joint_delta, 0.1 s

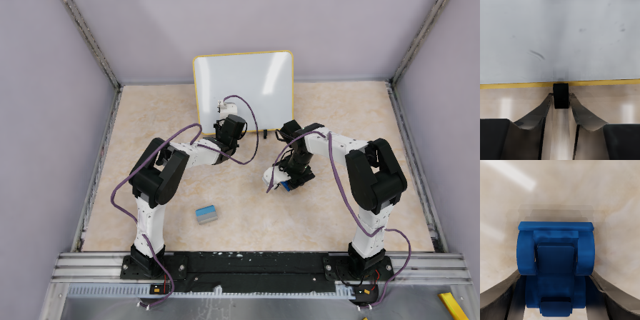R joints 27 109 72 -53 -13 -97, 296 -144 17, -13 21 -97, 82 57 1, 55. L joints -33 118 70 6 -31 -21, 460 98 32, 82 8 -57, 6 -100 -6, 13. Camera -168 8 960, 49 4 -87, 1 -100 -4

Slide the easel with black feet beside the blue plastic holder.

R499507501493500502459 L489524518524528498487
